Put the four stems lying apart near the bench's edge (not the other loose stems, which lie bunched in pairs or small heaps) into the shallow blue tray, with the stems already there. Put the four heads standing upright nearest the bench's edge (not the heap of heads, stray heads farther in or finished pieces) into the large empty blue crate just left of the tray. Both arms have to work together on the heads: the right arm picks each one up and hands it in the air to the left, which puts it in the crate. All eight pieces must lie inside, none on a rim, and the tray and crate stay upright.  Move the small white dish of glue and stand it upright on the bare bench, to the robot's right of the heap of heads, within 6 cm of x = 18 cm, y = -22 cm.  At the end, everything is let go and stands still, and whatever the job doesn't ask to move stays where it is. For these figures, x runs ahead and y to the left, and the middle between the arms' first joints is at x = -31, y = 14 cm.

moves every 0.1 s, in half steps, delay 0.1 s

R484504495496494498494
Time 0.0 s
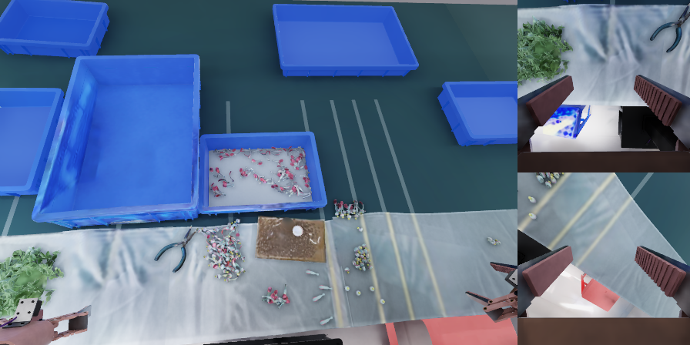C564 R633658260496595531573481566082e666630213 L410661246496596527600503507081e391633196

R465510490494488500494
R439516484488478497484
R419522479484470495487e474476533
R401526474480464493475e460470542
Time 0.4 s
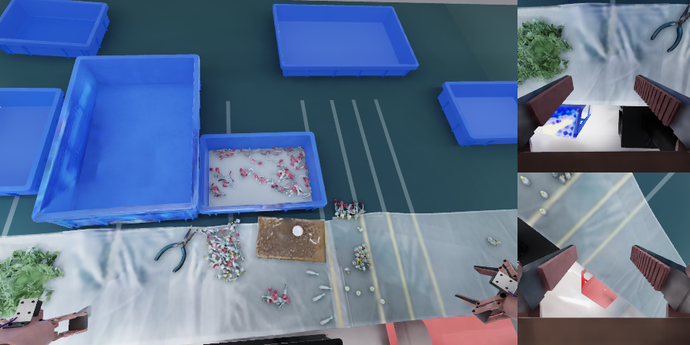C564 R624661257496597524564484575069e661629216 L410661246496596527600503507081e391633196

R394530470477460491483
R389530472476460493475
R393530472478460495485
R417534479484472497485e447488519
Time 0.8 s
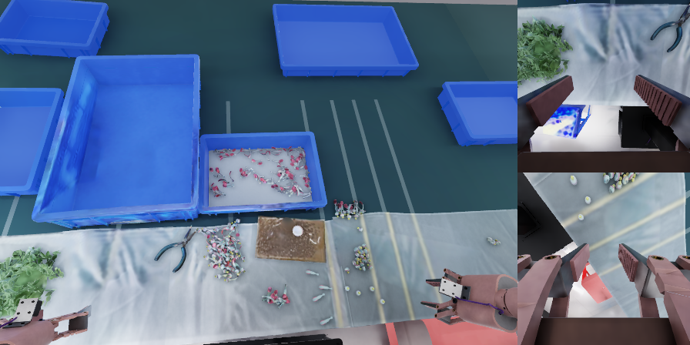C564 R604668252500600507540494591038e649625224 L410661246496596527600503507081e391633196

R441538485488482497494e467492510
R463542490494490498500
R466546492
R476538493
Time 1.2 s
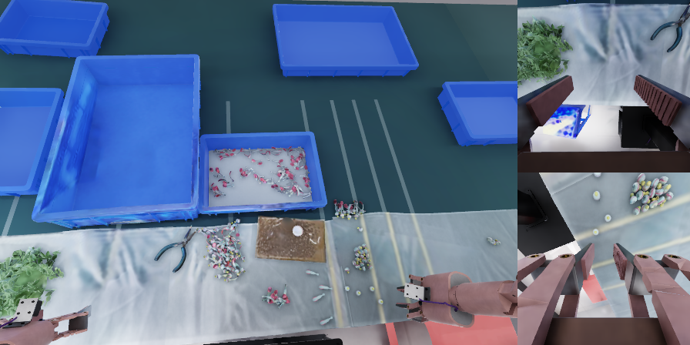C564 R594676250502600501529498596028e641624225 L410661246496596527600503507081e391633196

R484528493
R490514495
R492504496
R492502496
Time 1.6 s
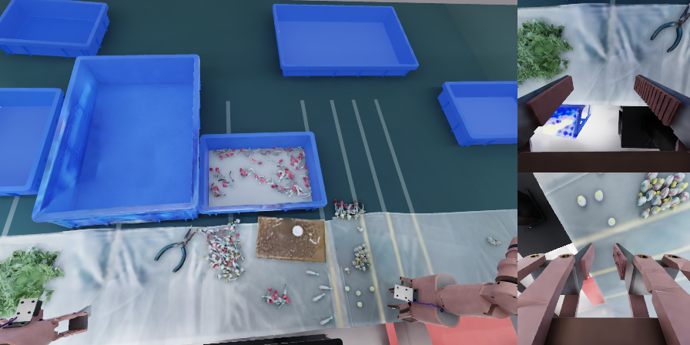C564 R592680250502600501529498596028e641626224 L410661246496596527600503507081e391633196

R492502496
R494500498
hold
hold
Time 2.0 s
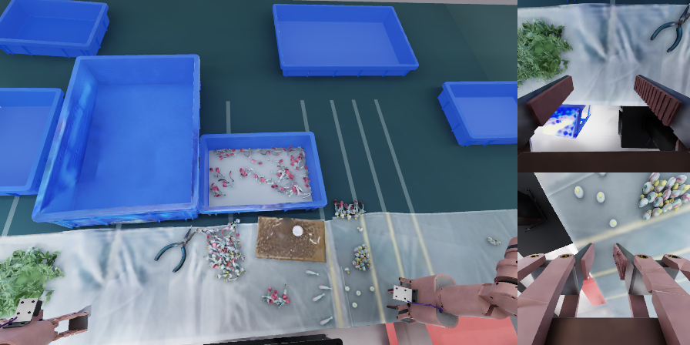C564 R591681250502600501529499596028e640626223 L410661246496596527600503507081e391633196

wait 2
R486498497
R470494496
R446488493
R430486490
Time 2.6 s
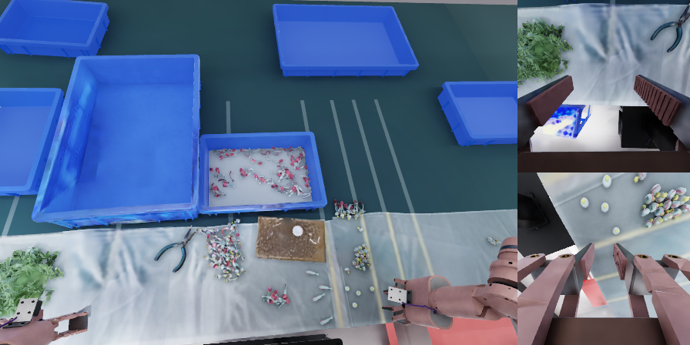C564 R587680249501600500529499596028e636626224 L410661246496596527600503507081e391633196

R430492490
R438498490
R460508494
R478516497
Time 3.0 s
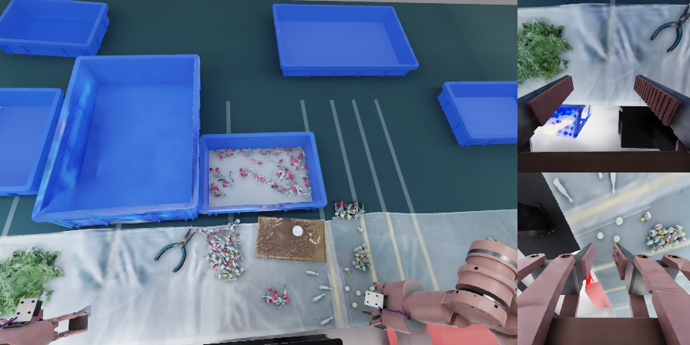C564 R574679247501600500529499596028e625625224 L410661246496596527600503507081e391633196

R492512500
hold
hold
hold
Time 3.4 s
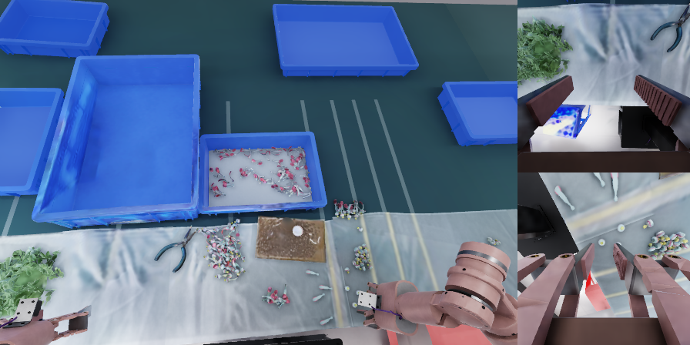C564 R572681247501600501529499596028e624625224 L410661246496596527600503507081e391633196

R498508498
R496518498
R496522498500500500495
R494520498500500500495
R496516498500500500495
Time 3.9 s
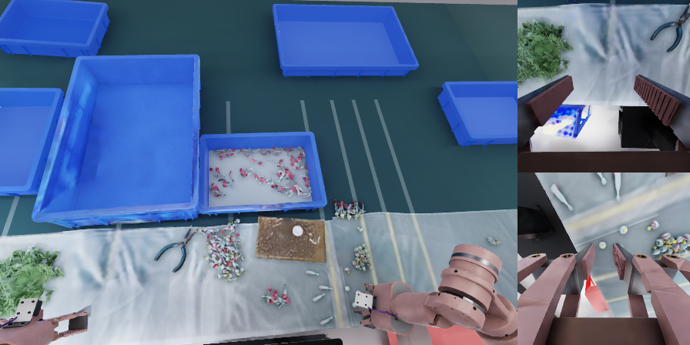C564 R571684247501600501529499596025e624627223 L410661246496596527600503507081e391633196

R496512498
R498510500
R498506500
hold
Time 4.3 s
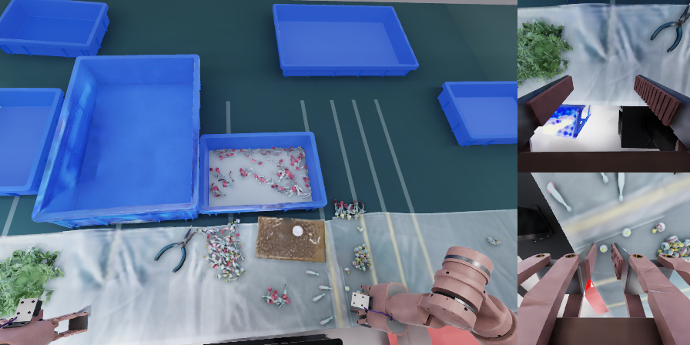C564 R570686247501600501529499596022e623627222 L410661246496596527600503507081e391633196

hold
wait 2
R500500500500500500478
R502500500500500500478
R500500500500500500489
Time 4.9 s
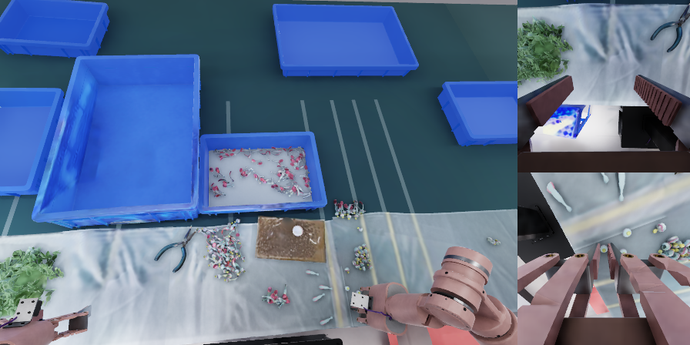C564 R570687247501600501529499596008e623628222 L410661246496596527600503507081e391633196

hold
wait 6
R500480500500500502497 L514498507502508498500
R500460500500498504497 L525494511506516498500
R483430509503496510497 L549488523510532495492
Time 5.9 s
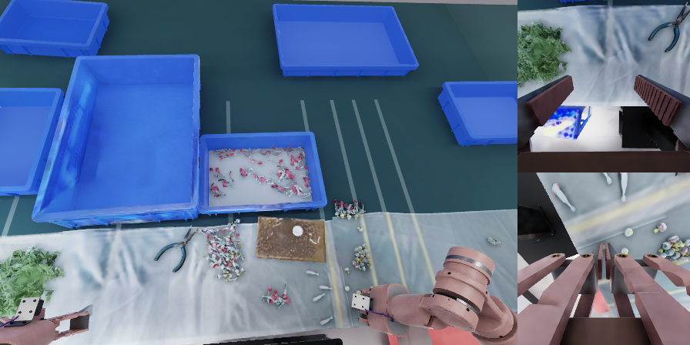C564 R570684246500600500528500596004e623627222 L412660247497596529600502503081e390633196

R467408518505494514497 L568482532514544493492e472482500
R430420536509488525497 L584478539519552491485e474482502
R399438550512482533497 L592478541518560493490
R391448554512482533497 L596476544521562491486
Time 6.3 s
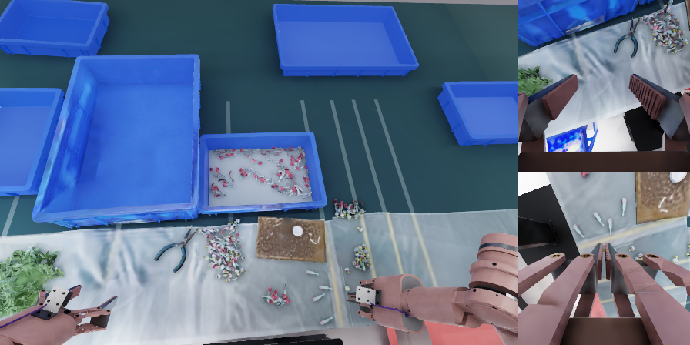C564 R559668252485599505521498598004e620621227 L428656255515591538595498468068e387630197

R389452554512484533497 L598474544521562489491
R387452552510484535497 L598476544519560489487
R387452554510484535497 L598474546521560489491
R389452554510484533497 L598474546521560489486
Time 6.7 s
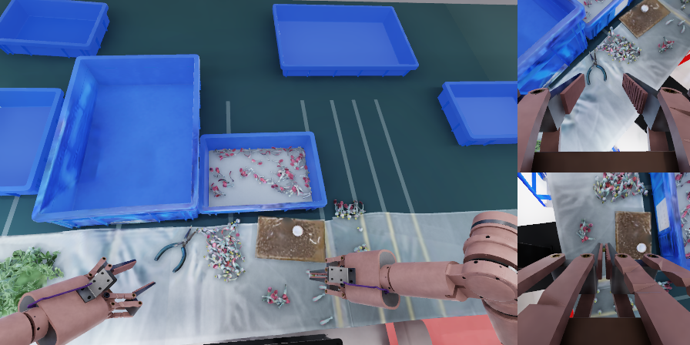C564 R535658264460591510509493599004e614617228 L449651264540583538568500427053e388628200

R389452552510482533497 L596474544521560491491
R393454548510484533497 L598472544521562491487
R397456546508486531497 L598472544519562489491
R422466536507488522497 L584480535515550491490
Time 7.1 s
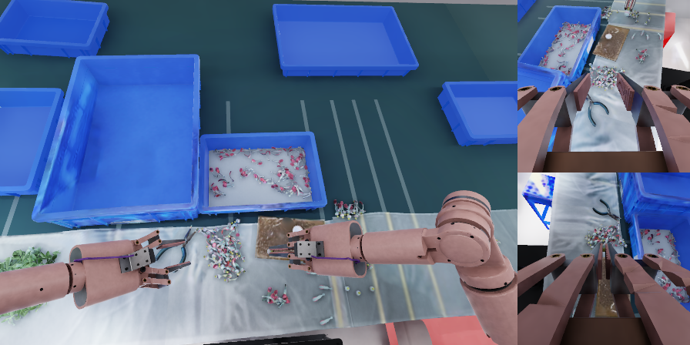C564 R512648275438578510498486599004e607613228 L470646273562574526528510404037e393623207

R443476523505492516497 L573486526512538493494
R467486512501496510497 L565496518508520496500
R488494503 L561504512
R498498502 L548508505
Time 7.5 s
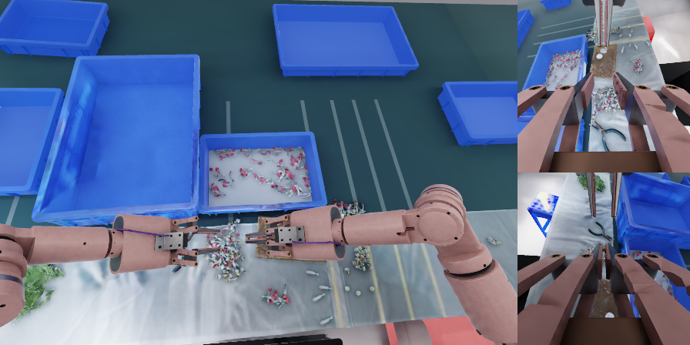C564 R501644280429570509495483598004e601608228 L485644278570570517506517402029e401618215

L534506502
L516504499
L504500498
hold
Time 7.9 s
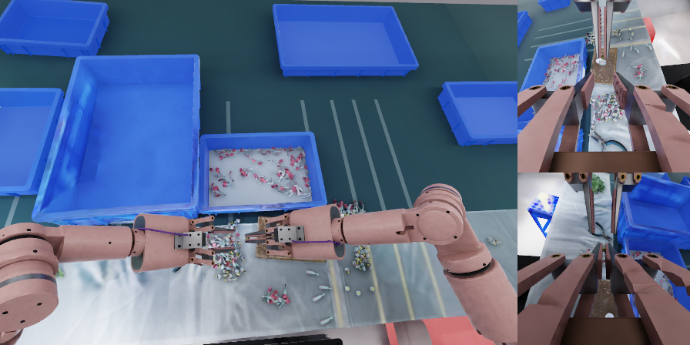C564 R501644280429570508495483598004e601608228 L491645279570570516506517402029e405618216

hold
L512504501
L524506503
L528508504498500500495
L526506504498500500495
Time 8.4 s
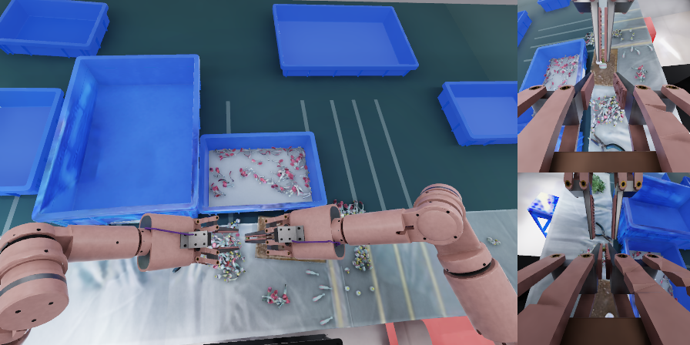C564 R501644280429570508495483598004e601608228 L494646279570570516506517402028e407618217

L520504501
L516504501
L512504501
L508502500
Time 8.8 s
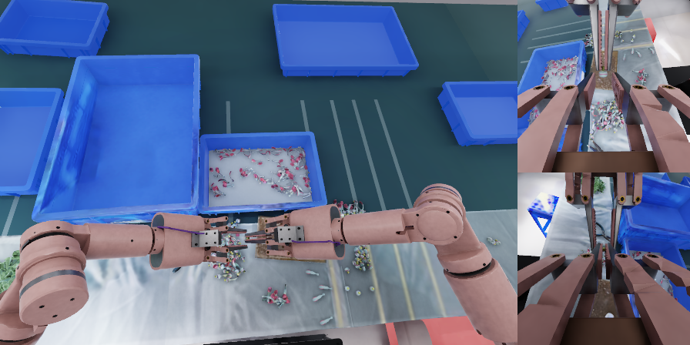C564 R501644280429570508495483598004e601608228 L498647280570570516506517402025e410618218

L502500500500500500482
L500500500500500500482
L500500500500500500490
hold
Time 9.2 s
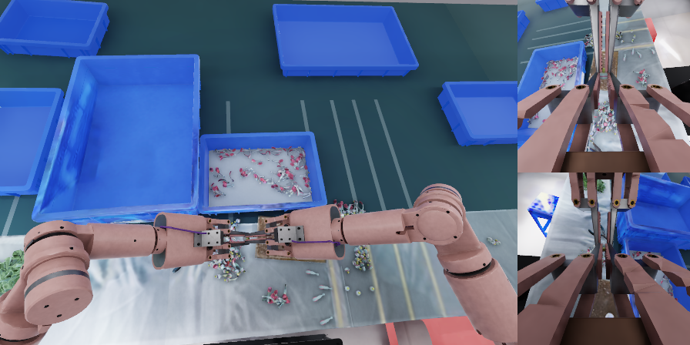C564 R501644280429570508495483598004e601608228 L499647280570570516506517402011e410618218

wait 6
R498500500502500500523
R498500500500500500523
R500500500500500500518
hold
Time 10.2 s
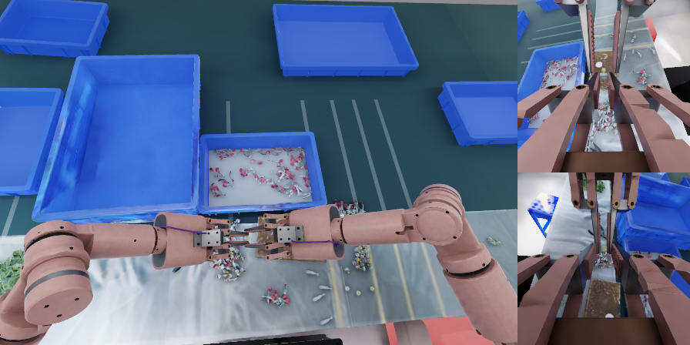C564 R501644280429570509495483598024e601608228 L499647280570570516506517402011e410618218

hold
hold
hold
R520498501 L480498501
R540496502 L458496502
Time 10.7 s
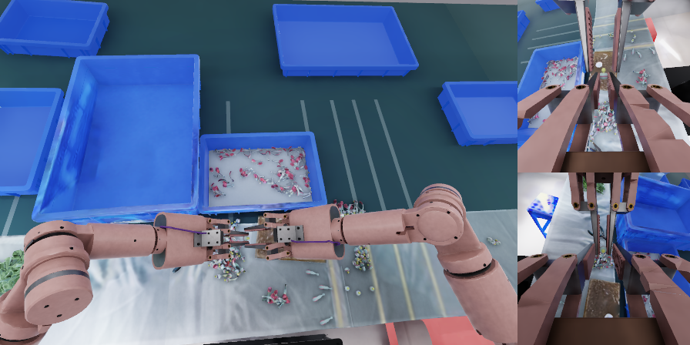C564 R501643279429570509494482598025e602608228 L499647280570570516506517402011e410618217

R572506498498500492500 L435494518498484498490
R595514489499500486500 L420496533496468498490
R609528480499500476500 L415502553494448498490
R618540473498500468500 L418502569490432497490
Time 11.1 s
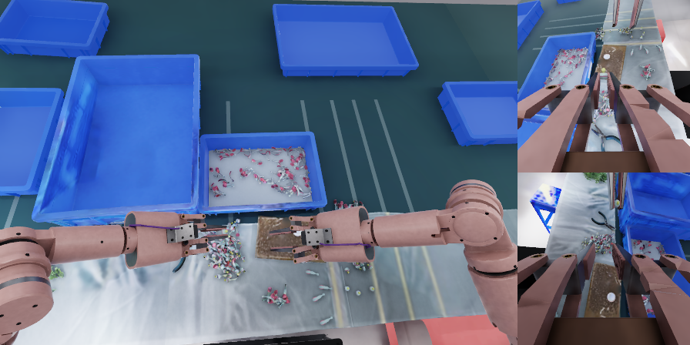C564 R517645277435575508493484598025e610612229 L485646285567570526523514404011e404620214

R620542471498500466500 L422504574490428497490
R618542469496500466500 L423504576490430497490
R618542467496498466500 L424504574490430497490
R618542469498498466500 L424502574490430497490
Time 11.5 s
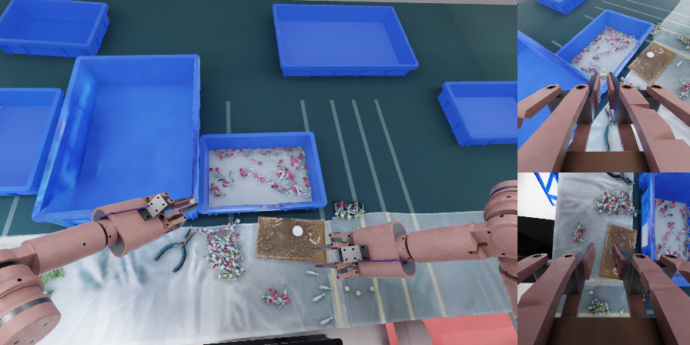C564 R543654270456590505489489599025e621613231 L466647302546572552570506429011e404624212

R618542469498500466500 L428506572490430497490
R618542467498500466500 L432508572490430497490
R618542467496500466500 L440526571492440498490
R616542467496500466500 L446542571494448500490
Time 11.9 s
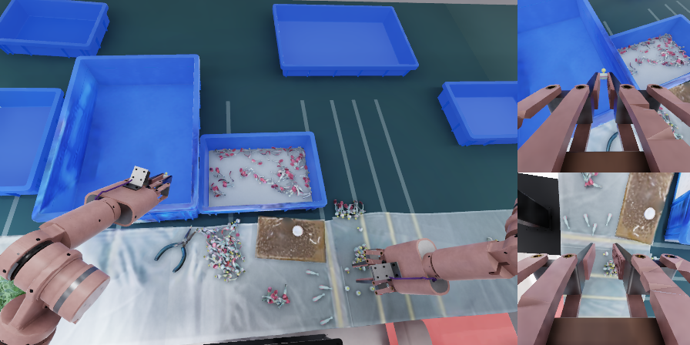C564 R568662263480598502486495599025e630615232 L450649317516576563597501475011e414622215

R590544473498500472500e523518489 L458576568496472500490
R567548478497500476500e511520487 L472598566
R535554484499500486500 L475608553
R510556493 L481600545
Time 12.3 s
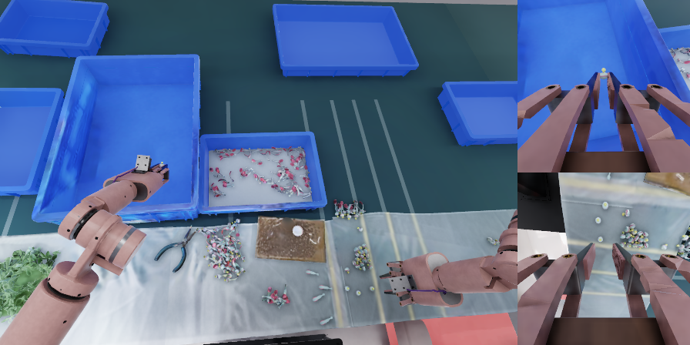C564 R585672258500600501486499599025e635618230 L443667332506577564600500491011e419619218

R500544496 L488578533
R496534496 L495558524
R496518498 L499542516
R498504498 L499532510
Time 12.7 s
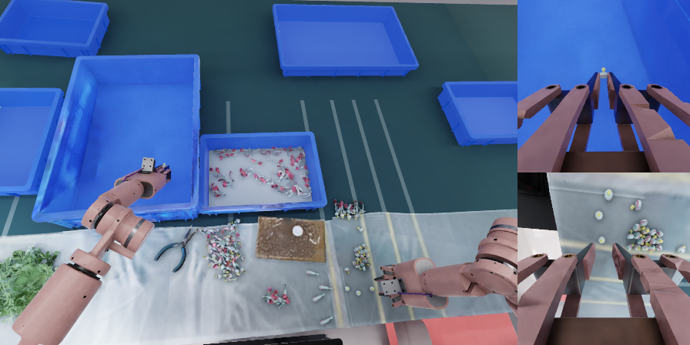C564 R586681257501600501486499599025e636621227 L439682338505577564600500492011e422614221

L500516506
hold
hold
hold
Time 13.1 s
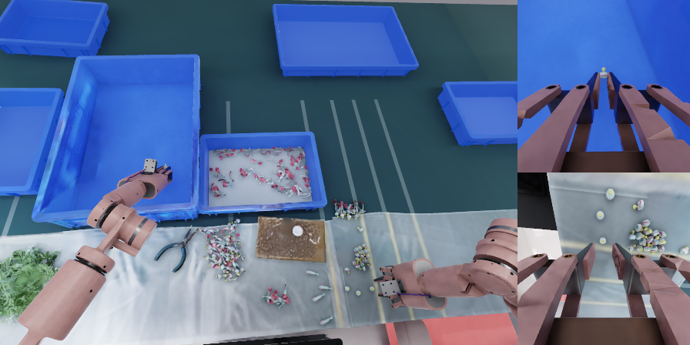C564 R586681257501600501486500599025e636622227 L439685339505577564600500492011e424612222

hold
R498510500 L500500500500500500516
R492518498 L500500500500500500516
R492520496 L500500500500500500514
R492520496
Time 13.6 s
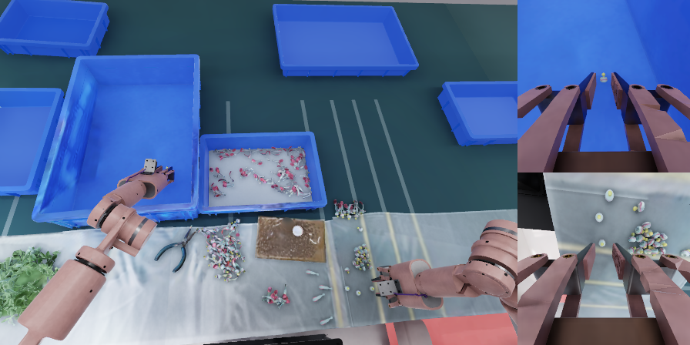C564 R585683257501600501486499599026e636623226 L439685339505577564600500492024e424612222

R494516498
R496512498
R498508498500500500496
R500506500
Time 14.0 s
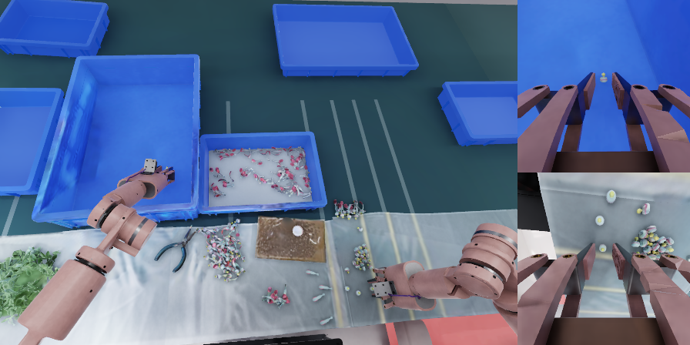C564 R584686256501600501486499599025e635624226 L439685339505577564600500492025e424612222

hold
hold
hold
hold
R500500500500500500478
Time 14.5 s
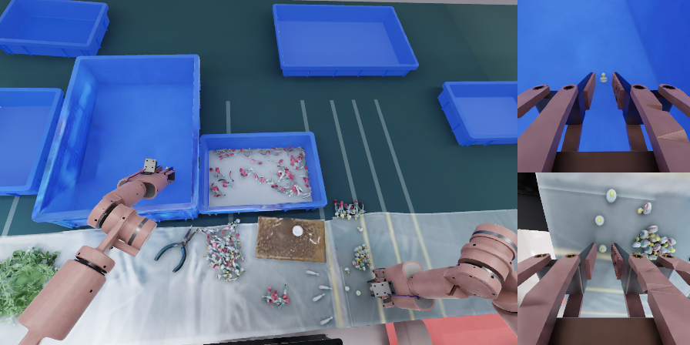C564 R584687256501600501486499599022e635624225 L439685339505577564600500492025e424612222

R500500500500500500478
R500500500500500500489
hold
hold
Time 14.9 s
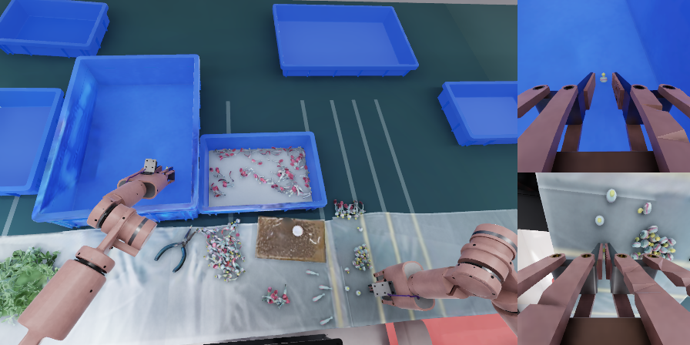C564 R584687256501600501486499599004e635624226 L439685339505577564600500492025e424613222

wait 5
R500482500500500502498 L502482492
R500462500 L505462484
R484434505502500508497 L508432472
R469412510501500514497 L510408463
R431424522503500522497 L513390455
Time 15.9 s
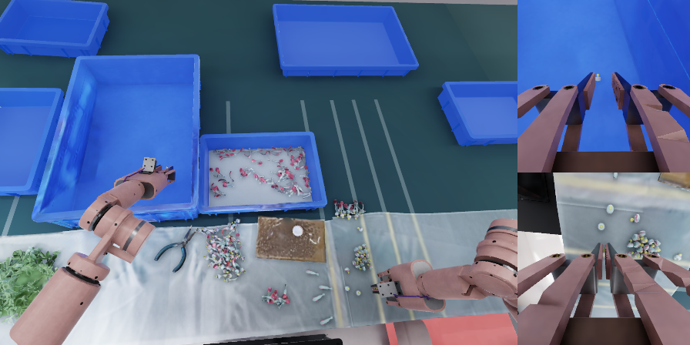C564 R581677256496600500486499599004e634621227 L442674335506577563600500491025e421617220

R396442532504500530497 L517380451
R384452531504500532497 L529394442502512500500
R382456531502500530497 L542412432504522500500
R382458531502500530497 L548444431508544502500
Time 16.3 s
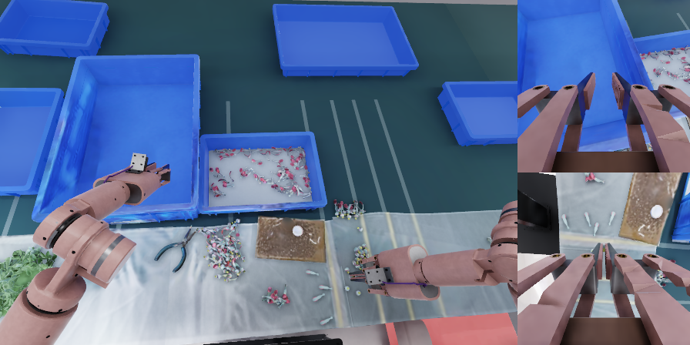C564 R560665263476597503487493599004e626617230 L447651323509577564599500486025e416619218

R382458533502500530497 L554466431510566503500
R382458531502500530498 L552486425510570503500
R382458531502502530497 L557490423510570503500
R382458531502502530498 L561496419510570503500
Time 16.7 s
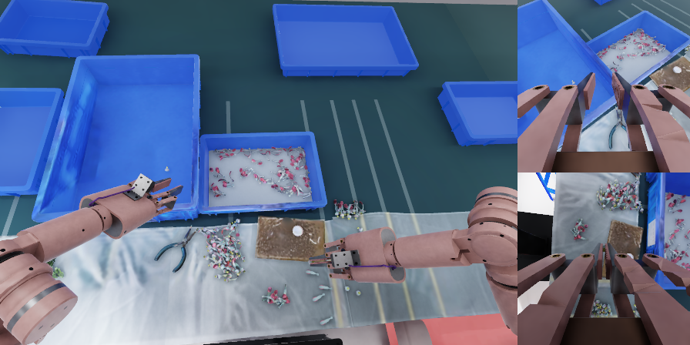C564 R535656270454589505489488599004e615614230 L460644307537573557581505441025e406622214

R382458529504500530497 L561494419510570503500
R390460528502500528497 L561496419510570503500
R398464526500500526497 L563494421510570503500
R423472518501500520497 L558496433508564502500
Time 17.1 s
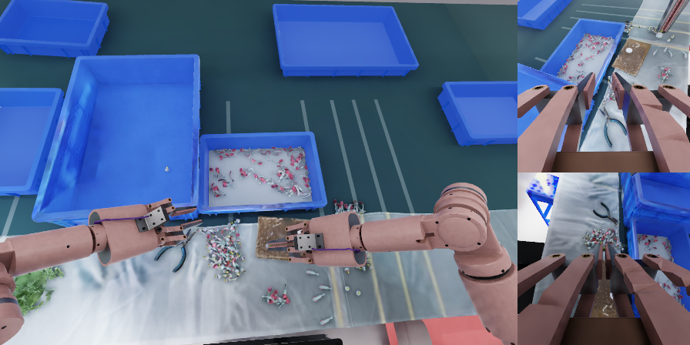C564 R511647278436577508493484598004e605611228 L474643289562570535538512408025e398621212

R447480511501500514498 L555496445508558502500
R472490506502500508498 L556500467506534500500
R488496501 L557506485502510500500
L548510493
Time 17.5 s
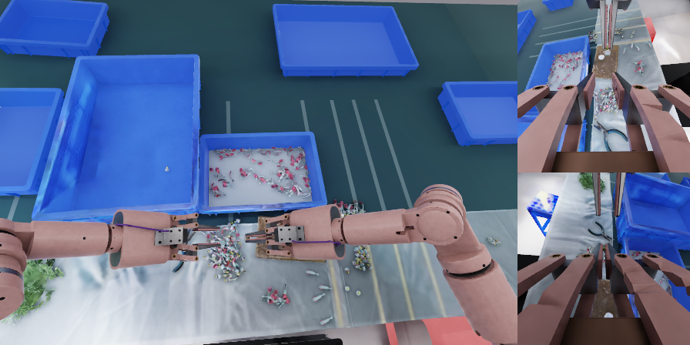C564 R501644280430570509494482598004e600608227 L485643280570570517506517402025e400616216

L538508498
L520504499
L506500498
hold
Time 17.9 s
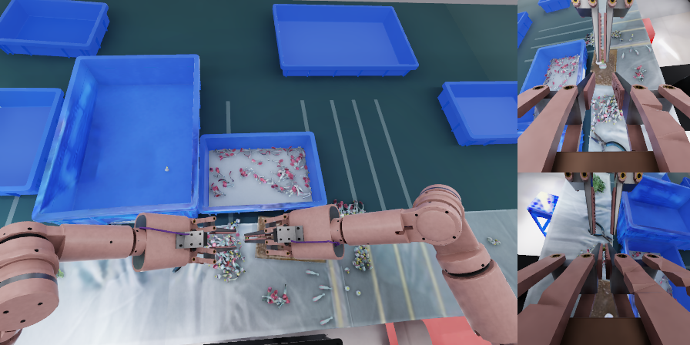C564 R501644280429570509494482598004e600608227 L492644279570570516505517402025e405617217

hold
L510506503
L520510503
L524510503
L522508503
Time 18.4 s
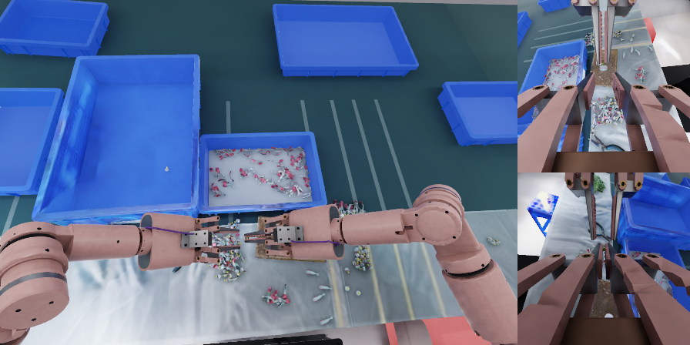C564 R501644280429570509494482598004e600608227 L494646279570570516506517402025e406618217

L518506501
L514506501
L510504501
L506502500
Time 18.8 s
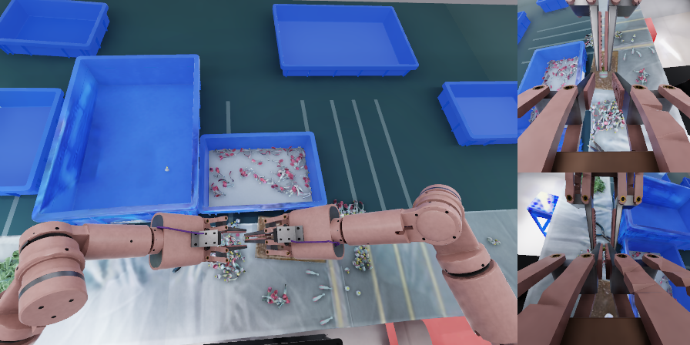C564 R501644280429570509494482598004e600608227 L498647280570570516506517402025e409618218

L502502502500500500481
L502500500500500500481
L500500500500500500489
hold
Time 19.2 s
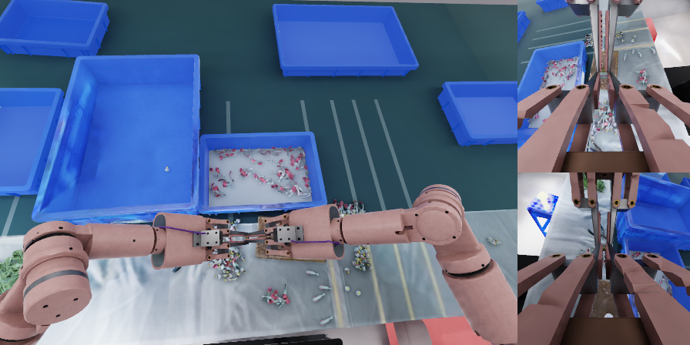C564 R501644280429570509494482598004e600608227 L498648280570570516506517402010e409618218

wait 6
R500500500500500500523
R500500500500500500523
R500500500500500500519
hold
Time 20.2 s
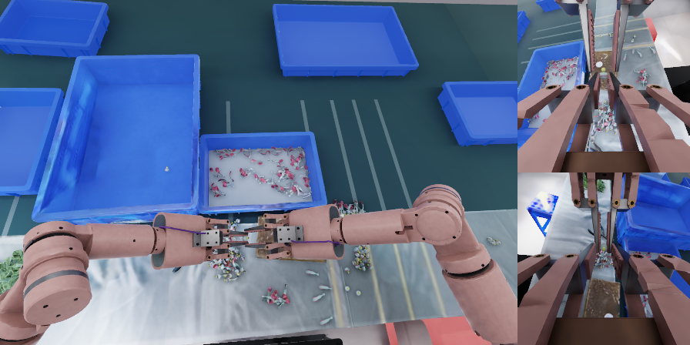C564 R501644280429570509494482598024e600608227 L498648280570570516506517402010e409618218

hold
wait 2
R522498499 L480496501
R544496501 L458494500
R578510495497506490500 L435496518496482500491
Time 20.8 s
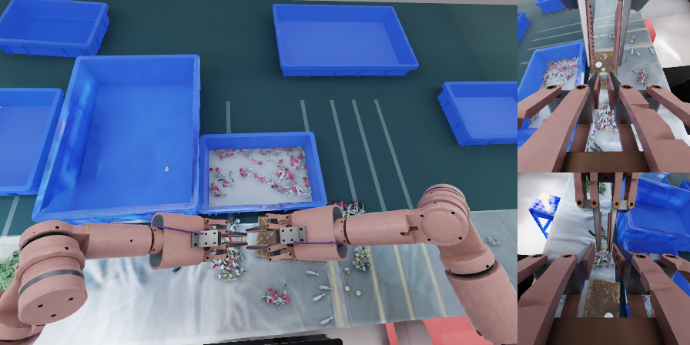C564 R503643279429570508494482598026e602609227 L496647280570570516505517402010e408618217

R601520484493510482500 L420496533494466500491
R614536473492514471500 L417500553492448498491
R620546463490518465500 L418504571490432497491
R621548459488520463500 L422504574490428499491
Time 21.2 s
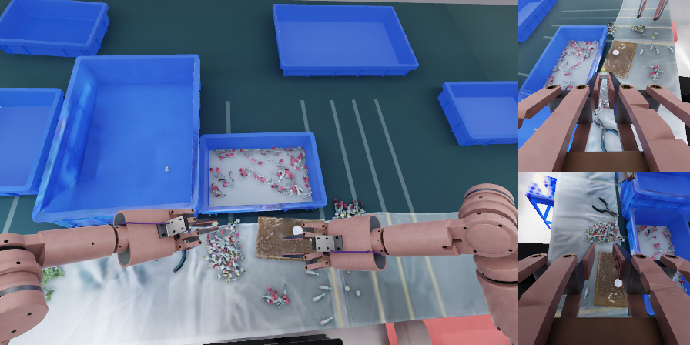C564 R525648274442581509501489599026e612614229 L480647289563571533536511407010e402621213

R619550459488520461500 L424502574490428499491
R619550459488518461500 L424502574490430497491
R619548457488518461500 L426502574490430497491
R619548457488520463500 L428506574490430499491
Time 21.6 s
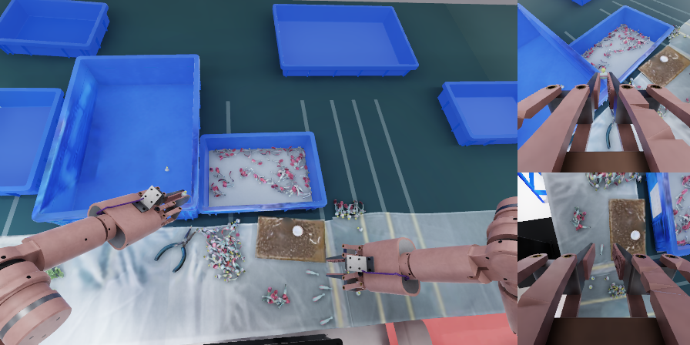C564 R551659265469595508514496599026e619617229 L462647306538574556580504440010e405623213

R617548457488518463500 L430508572490430499491
R596550464490516465500 L436526570492438498491
R574552472492516469500 L442542569494450498491
R539556480495508484500 L446574563496474500491
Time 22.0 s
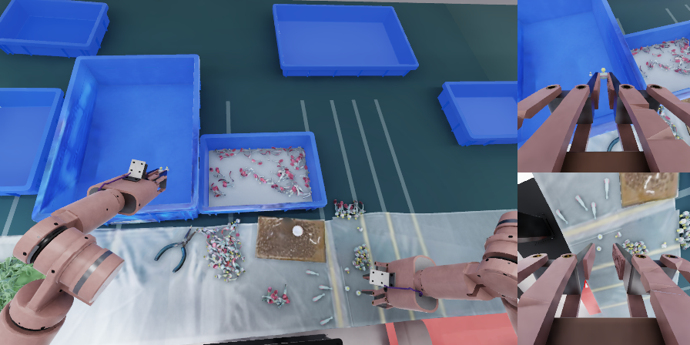C564 R573669257496600502527499596026e624619228 L446652321509578562599501485010e415620218

R513558489 L452596563
R502548494 L457606552
R496536496 L466600542
R496518498 L478578531
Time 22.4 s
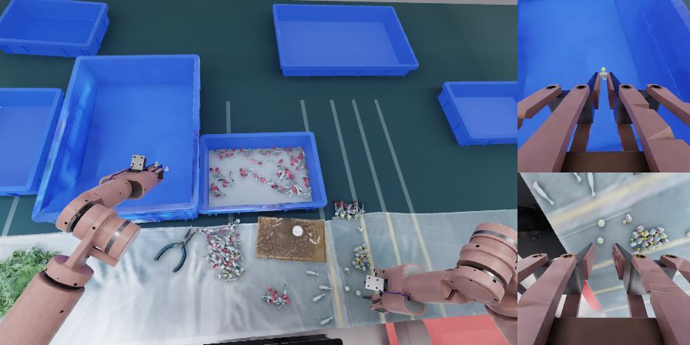C564 R576680255500600501529499596026e626623226 L437672334505578562600501492010e417617219

R498504498 L485558523
L495542518
L497534512
L500516506
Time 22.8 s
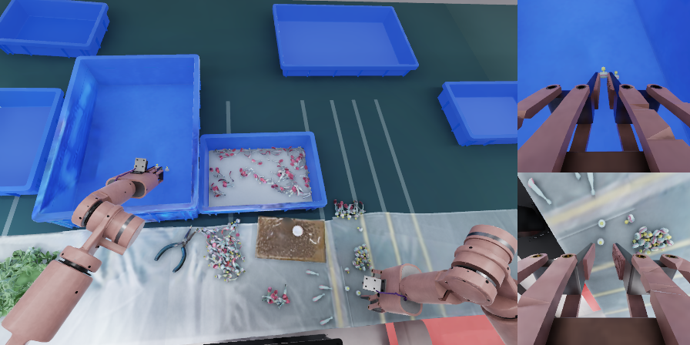C564 R576681254501600501529499596026e626624225 L434684338504578562600501492010e420613222

hold
hold
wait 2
R496510498 L502500500500500500517
R494518496 L500500500500500500517
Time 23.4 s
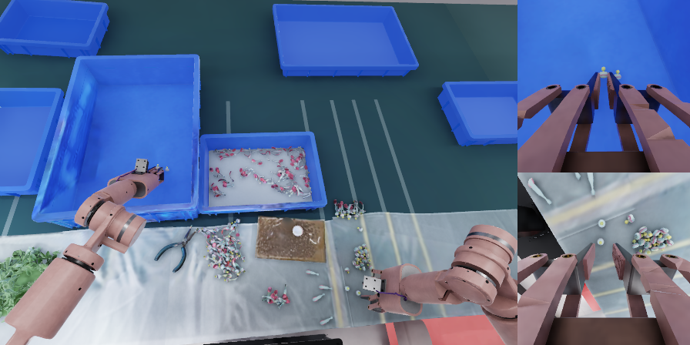C564 R576681255501600501529499596026e626624225 L434685339504578562600501492011e421611223

R494520494 L500500500500500500514
R494520496
R494516498500500500496
R496512498
